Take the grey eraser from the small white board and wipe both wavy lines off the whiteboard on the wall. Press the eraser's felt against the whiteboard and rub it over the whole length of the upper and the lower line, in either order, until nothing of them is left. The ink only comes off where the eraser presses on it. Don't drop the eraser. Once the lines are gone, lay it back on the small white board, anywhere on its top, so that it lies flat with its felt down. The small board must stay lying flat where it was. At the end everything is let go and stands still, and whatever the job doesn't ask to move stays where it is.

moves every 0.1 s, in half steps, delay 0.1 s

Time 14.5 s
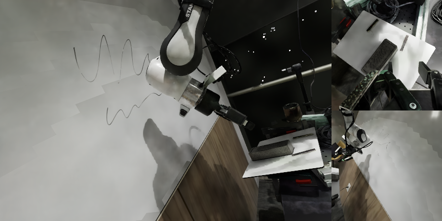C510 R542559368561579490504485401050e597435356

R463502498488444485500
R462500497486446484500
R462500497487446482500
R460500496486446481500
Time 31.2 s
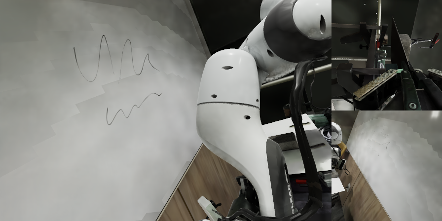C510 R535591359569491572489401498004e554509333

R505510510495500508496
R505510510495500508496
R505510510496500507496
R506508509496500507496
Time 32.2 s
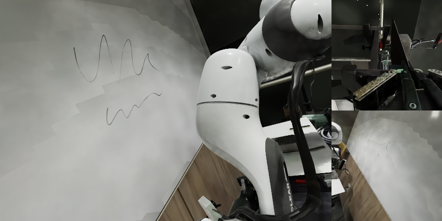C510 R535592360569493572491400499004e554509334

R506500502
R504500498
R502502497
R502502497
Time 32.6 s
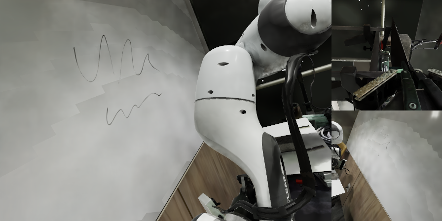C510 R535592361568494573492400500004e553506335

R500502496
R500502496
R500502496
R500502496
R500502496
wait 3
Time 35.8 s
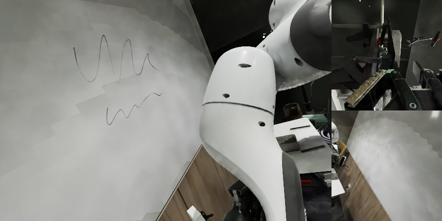C510 R526586349569495573495400499032e555512326

R500414504508510531500
R509428508512514541540
R515442514514516545540
R515454517515518547540
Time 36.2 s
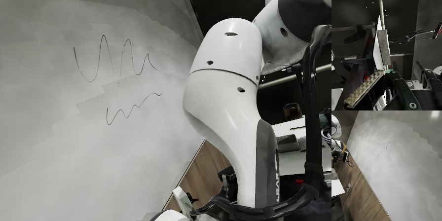C510 R524576348572502569508400494039e555503327

R516458515516518549540
R518458516518518550535
R519458515518520550525
R523458517519520548515
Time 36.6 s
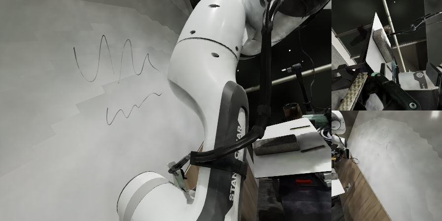C510 R524570348577514562529406484077e555491332

R526458519519522548506
R531458522520524546500
R534460524522526547500
R538464526522528547500
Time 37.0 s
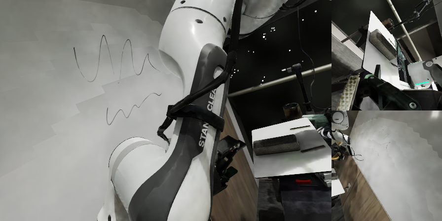C510 R525565349580525555546416471088e558479336

R542466527520530546500
R546470529521530545500
R548472528522532543500
R550478530522534543500
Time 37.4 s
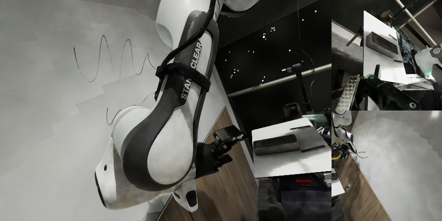C510 R527561352581537546557430456088e563467341

R553482529521534542500
R554486530522536540500
R554486530522538540500
R555490528523538538500
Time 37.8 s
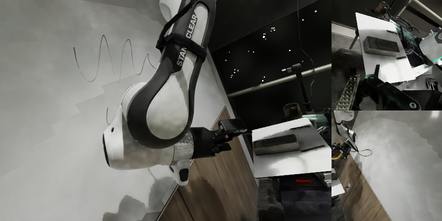C510 R532558356580548535558448437088e571456345

R555492528521540537500
R554494527522542536500
R554494527521542535500
R554496527522544533500
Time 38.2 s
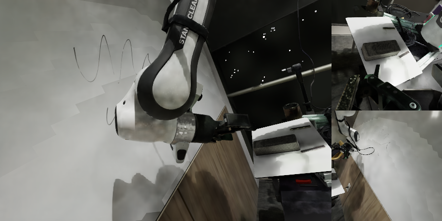C510 R537558360578558524551464422088e579447348

R552496526522544533500
R553496524520546532500
R551496523521546530500
R551496523519548529500
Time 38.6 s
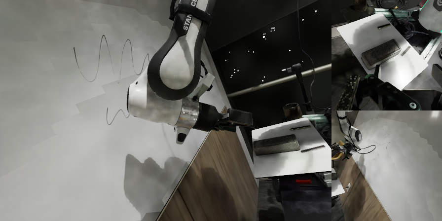C510 R542558364574566513536477409088e587441351

R551498523519548526500
R551498523519550526500
R550500522517550525500
R550502522518550524500
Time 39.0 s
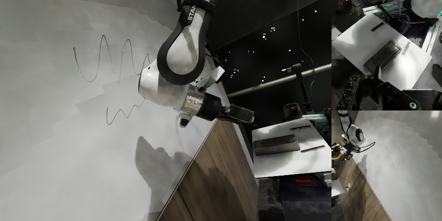C510 R546558367569572503518486403088e594436352

R548504521518552521500
R549508520516552520500
R546510520514552519500
R545514519515554517500
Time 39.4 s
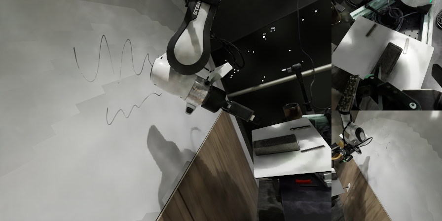C510 R551559371561578490491494401088e602432353

R543516518514554516500
R541522514513554513500
R539526513511554512500
R536540514511548509500
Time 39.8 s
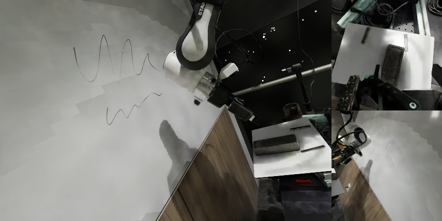C510 R555561374554582479468497405088e607430355

R535548513509538508500
R530548509508528505500
R524546503507518504500
R516542501506512502500
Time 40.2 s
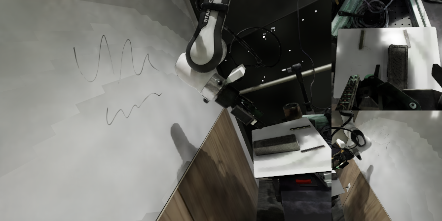C510 R558567376547584472452498412088e608430356

R512540500504508500500
R509538501504504500500
R508534503
R508532503
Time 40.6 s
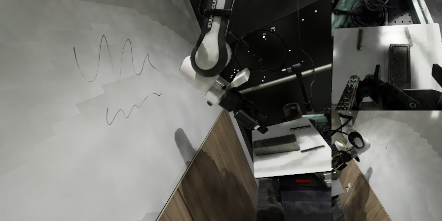C510 R559572376546584472450499413088e607431357

R508530503
R508528503
R508524503
R506518502
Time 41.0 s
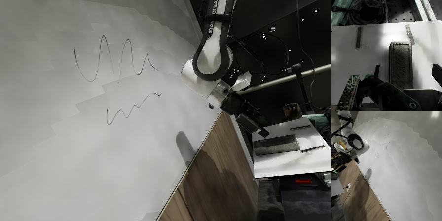C510 R559575376546584472450499414088e605432358

R506514502
R506510502
R506508502
R506508502
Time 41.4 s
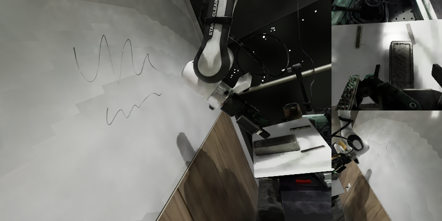C510 R559576377546584472450499414088e604432358

R507508500
R506506499
R504502498
hold
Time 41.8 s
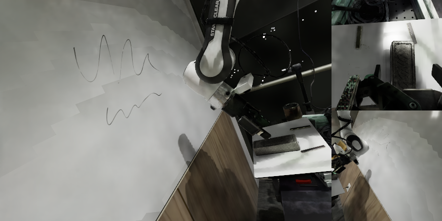C510 R560577377545585472449499414088e604432358

hold
hold
hold
R501498503
